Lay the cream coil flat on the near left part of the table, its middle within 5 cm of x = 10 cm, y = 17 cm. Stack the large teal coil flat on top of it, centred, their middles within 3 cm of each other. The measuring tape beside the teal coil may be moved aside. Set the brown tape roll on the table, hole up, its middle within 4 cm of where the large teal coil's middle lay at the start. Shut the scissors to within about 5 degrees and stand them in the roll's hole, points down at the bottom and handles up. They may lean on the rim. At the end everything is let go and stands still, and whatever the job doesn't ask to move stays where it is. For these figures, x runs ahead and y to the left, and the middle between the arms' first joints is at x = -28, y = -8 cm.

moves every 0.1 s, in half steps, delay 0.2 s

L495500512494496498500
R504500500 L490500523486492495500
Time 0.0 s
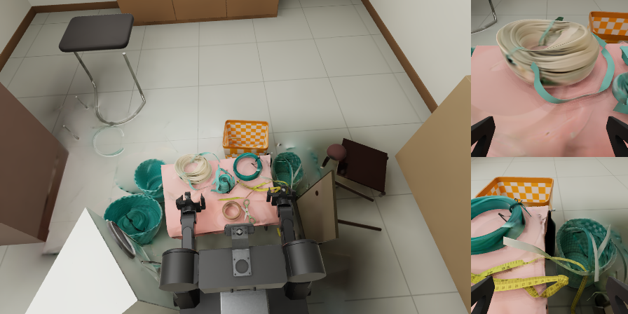C556 R549819413496537593600503503099e565815293 L434821405494540592600499506099e432815286

R504500500 L485490543482486493500
L483492553479482491500
L484496557477480488492
L480500557475480490492
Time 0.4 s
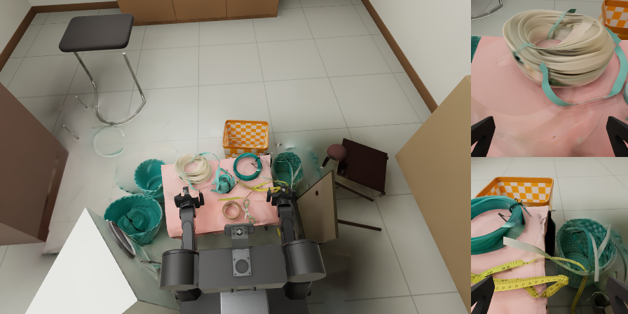C556 R549819413496537593600503503099e565815293 L430820412487555583598497518097e433815298

L480502557475480488492
L480502557475480488500
L482504557473480488494
L484506557471480488500e496468600
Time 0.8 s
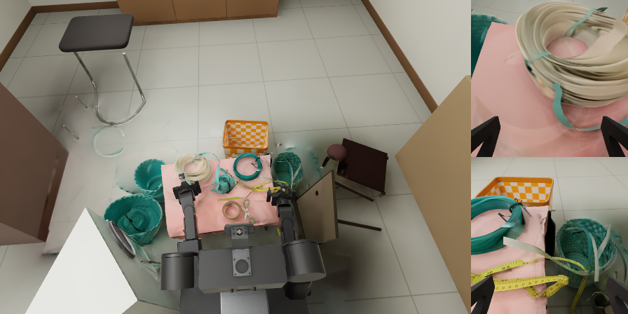C556 R549819413496537593600503503099e565815293 L425818421480568571595495532087e436813314

L484506557473482488495e492462598
L485506553474486494500
L490508533480490495500
L492510526482492495500
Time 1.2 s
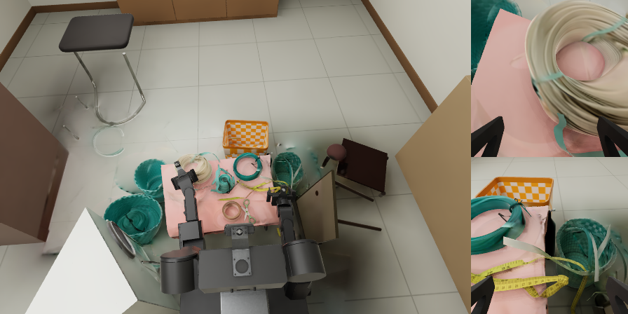C556 R549819413496537593600503503099e565815293 L420817432477581554589495546081e436807332

L488510523484490495500
L490512523484492495500
L491502521488494497500
L493506514492496497500
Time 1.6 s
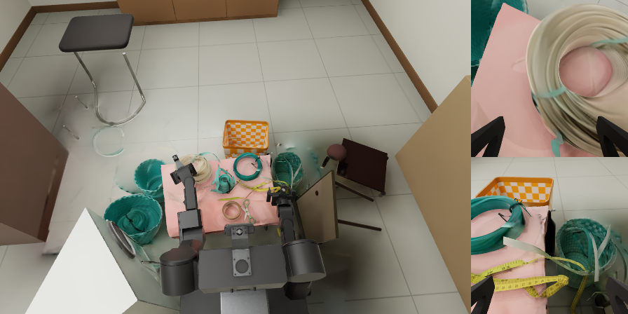C556 R549819413496537593600503503099e565815293 L419817437477587543586497552081e435801342

L493510510490494497494
L493510510490494497494
L493504516492496497500
L491504511492494497500
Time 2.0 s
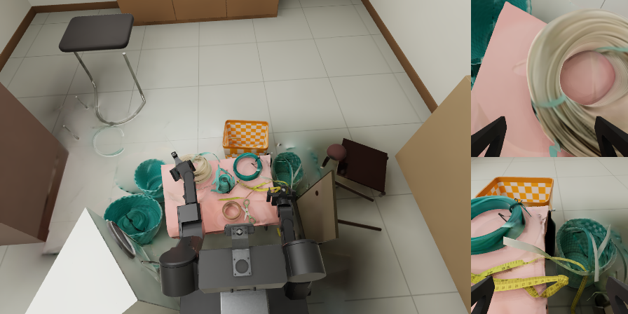C556 R549819413496537593600503503099e565815293 L418818440477589538584499555075e435798347

L493506508492496497500
L498506504
L498506500
L498506498
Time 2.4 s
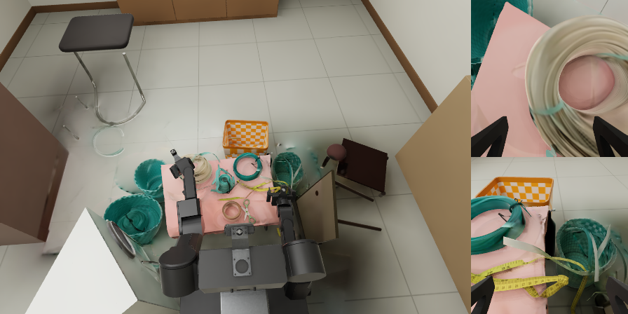C556 R549819413496537593600503503099e565815293 L417817441477591535583499556075e434795350

L498506498
L498506498
L500504500
L498500500
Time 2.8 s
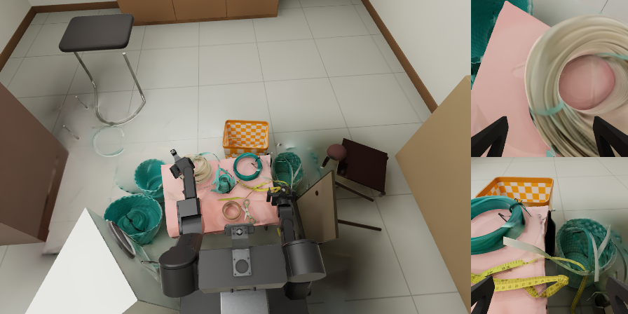C556 R549819413496537593600503503099e565815293 L417818441477591534583499556075e434795350

hold
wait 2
L479516515
L458534529
L457536521
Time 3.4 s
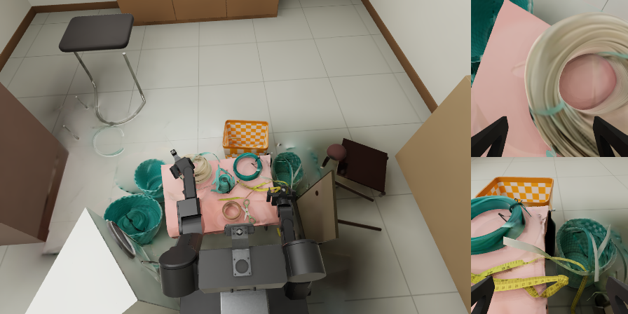C556 R549819413496537593600503503099e565815293 L416819443477591536583499556075e434794351

L468544506494496500500
L488550501
L496552500
L496542500
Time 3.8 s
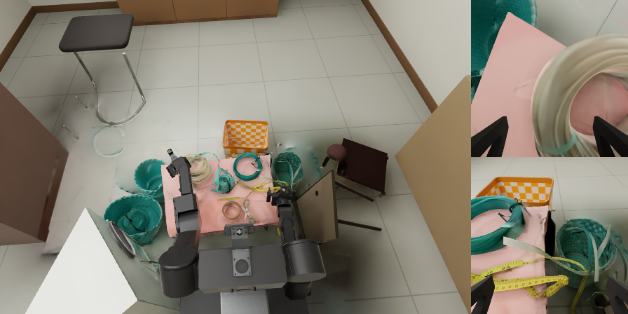C556 R549819413496537593600503503099e565815293 L410828446476591535582500557075e431792353

L496530500
L496516500
L496512500
L496512502
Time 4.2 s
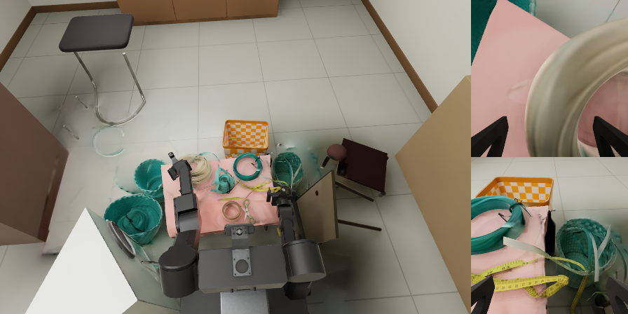C556 R549819413496537593600503503099e565815293 L410833446477591533582500557075e431792354

L496514502
L498516500
L498516500
L498516500
